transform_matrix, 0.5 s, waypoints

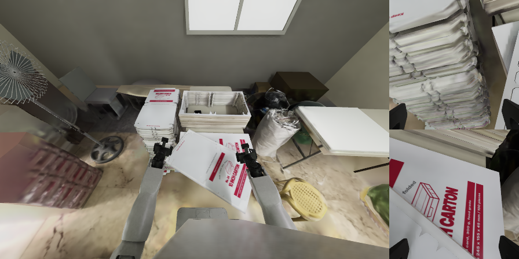R 508 -284 161, 81 -10 -57, 10 -95 30, 82. L 559 298 163, 84 7 -54, -10 -95 -29, 83. Base. Camera 160 61 895, 60 1 -80, 1 -100 -1
right matrix: 0.572 0.096 0.815 0.508 0.296 -0.950 -0.096 -0.284 0.765 0.297 -0.572 0.161; gripper: 0.082
left matrix: 0.530 -0.102 0.842 0.559 -0.295 -0.953 0.070 0.298 0.795 -0.285 -0.535 0.163; gripper: 0.083
base: 0.000 0.000 0.000

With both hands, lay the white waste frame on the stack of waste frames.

right matrix: 0.417 0.154 0.896 0.377 0.565 -0.816 -0.123 -0.287 0.712 0.558 -0.427 0.160; gripper: 0.076
left matrix: 0.301 -0.203 0.932 0.510 -0.577 -0.817 0.008 0.299 0.760 -0.540 -0.363 0.164; gripper: 0.075
